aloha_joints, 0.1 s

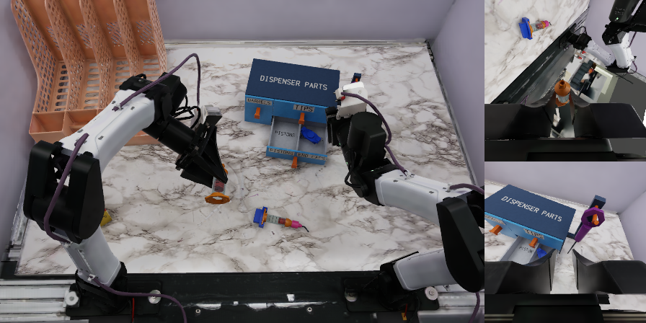R joints 20 79 30 36 15 -8, 389 -217 135, 97 6 -23, 11 -97 19, 36. L joints -22 99 78 -72 62 -14, 197 70 196, -34 -80 -49, 10 -54 83, 28. Camera -178 32 917, 50 -1 -87, -2 -100 1
[-0.384, 1.724, 1.363, -1.263, 1.077, -0.237, 0.30, 0.345, 1.387, 0.527, 0.629, 0.270, -0.145, 0.40]

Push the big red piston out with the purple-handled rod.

[-0.384, 1.724, 1.363, -1.263, 1.077, -0.237, 0.00, 0.358, 1.418, 0.444, 0.888, 0.400, -0.064, 0.39]
